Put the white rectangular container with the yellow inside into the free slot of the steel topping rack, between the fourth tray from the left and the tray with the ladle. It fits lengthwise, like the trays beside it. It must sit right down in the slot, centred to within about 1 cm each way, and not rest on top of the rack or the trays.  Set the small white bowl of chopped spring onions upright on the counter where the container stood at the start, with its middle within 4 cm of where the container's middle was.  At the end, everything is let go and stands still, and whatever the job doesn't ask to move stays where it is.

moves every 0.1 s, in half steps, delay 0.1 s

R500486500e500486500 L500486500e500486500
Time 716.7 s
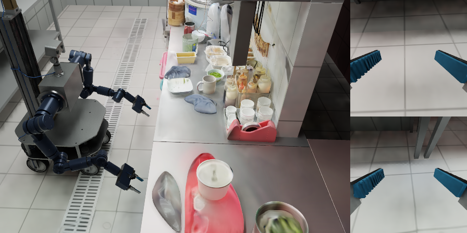C540 R445917569575566490488498401091e318878578 L445935784572569496492503400092e320881799 E500510

R500474496e500472500 L496476502e498472502
R500466498e500464500 L496468502e498464502
R500466500e500464498 L498466500e500464500
R500466498e500464498 L498466500e500464500
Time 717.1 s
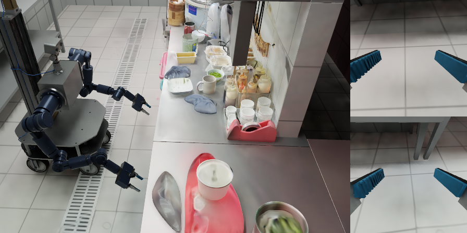C540 R445912569575566489488498401091e318874578 L445930784572569496492503400092e320877799 E500510

R500464498e500464500 L498466500e500464500
R500464498e500464500 L498466500e500464500
R498466498e498464500 L498466502e500464500
R500466498e500464500 L498466502e500464500
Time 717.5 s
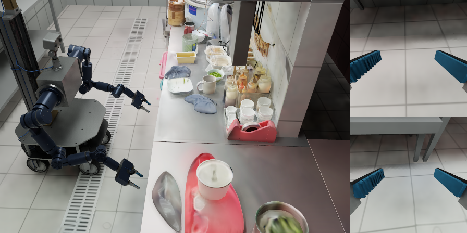C540 R445905569575566490488498401091e318866578 L445923785572569496492503400092e320870799 E500510

R500466498e500464500 L498466500e500464502
R500466498e500464500 L498466500e500464502
R500466498e500464498 L498466502e500464500
R500466498e500464498 L498468500e500466500
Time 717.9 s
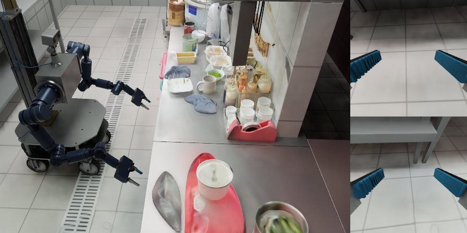C540 R445898569575566490488498401091e318859578 L445915785572569496492503400092e320863799 E500510

R500466498e500466500 L498468500e500466500
R500466498e500464500 L498466502e500464500
R500464498e500464500 L498466502e500464502
R500464498e500464500 L498466500e500464502
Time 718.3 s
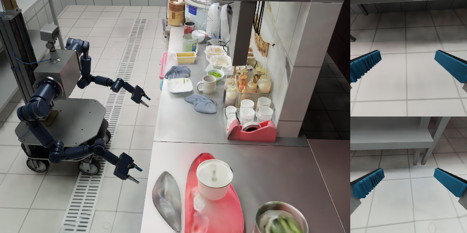C540 R445891569575566490488498401091e318853578 L445909785572569496492503400092e320856799 E500510

R500466500e500464500 L498466500e500464500
R500466498e500464500 L498466500e500464500
R500464498e500464500 L498468500e500464500
R500464500e500464498 L498468502e500464500
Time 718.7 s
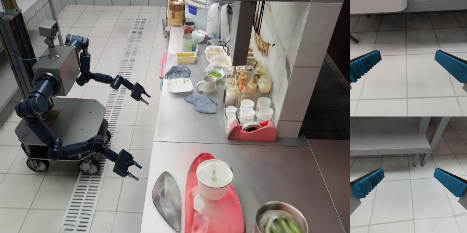C540 R445884569575566490488498401091e318846578 L445902785572569496492503400092e320849799 E500510

R500466498e500464498 L498466502e498464502
R500466498e498466500 L498466500e500464500
R498466498e498466500 L498466500e498464500
R500466498e498464500 L498466500e498464500
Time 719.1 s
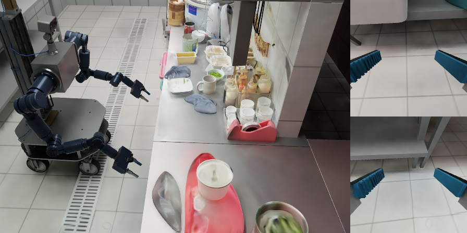C540 R445877569575566490488498401091e318839578 L445894785572569496492503400092e320842799 E500510

R500466498e500464500 L498466502e498464502
R500464498e500464500 L498466502e498464502
R500466498e500464498 L498468500e498464500
R500466498e500464498 L498468500e498464500
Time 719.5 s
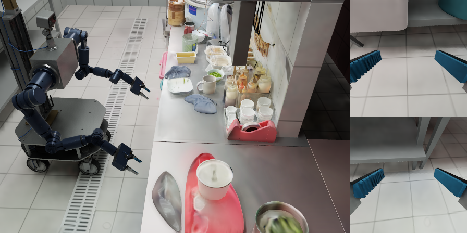C540 R445870569575566490488498401091e318831578 L445887785572569496492503400092e320835799 E500510

R500466498e500466500 L498466500e498464502
R500466498e500466500 L498466500e498464502
R500466498e500464500 L498466502e498464500
R500464498e500464500 L498466502e498464500
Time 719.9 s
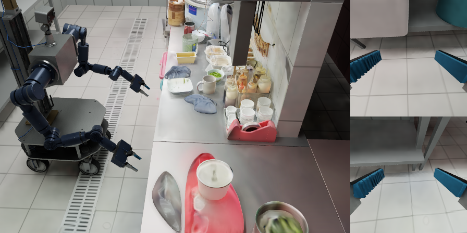C540 R445863569575566490488498401091e318825578 L445880785572569496492503400092e320828799 E500510

R500464500e500464500 L498466500e498464500
R500466500e498464498 L498466500e498464500
R498466498e498464498 L498466500e498464502
R498466498e498466500 L498466500e498464502
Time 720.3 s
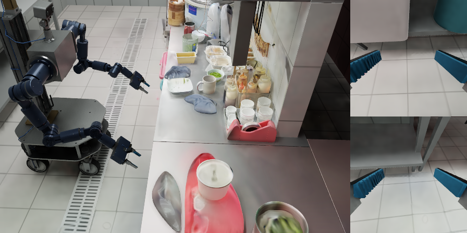C540 R445856569575566490488498401091e318817578 L445873785572569496492503400092e320821799 E500510

R500464498e500464500 L496468502e498464500
R500466498e500464500 L496468502e498464500
R500466498e500464500 L498466500e500464500
R500466498e500464500 L498466500e500464500
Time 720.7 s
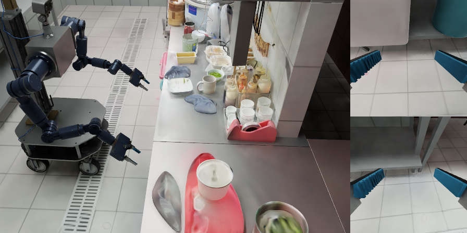C540 R445849569575566490488498401091e318810578 L445866785572569496492503400092e320814799 E500510

R500464498e500464500 L498466500e500464502
R500464498e500464498 L498466502e500466502
R500466498e500466498 L498466502e500466500
R500466498e500464500 L498466500e500464500
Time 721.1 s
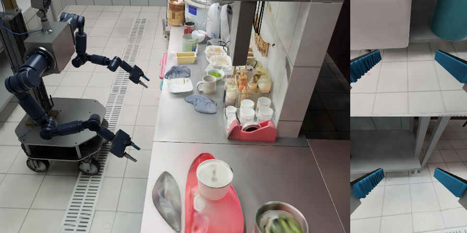C540 R445842569575566490488498401091e318804578 L445859785572569496492503400092e320807799 E500510

R500466498e500464500 L498468500e500464500
R500464498e500464500 L498466500e500464500
R500466498e500464500 L498466502e500464502
R500466500e500464500 L498468502e500464502
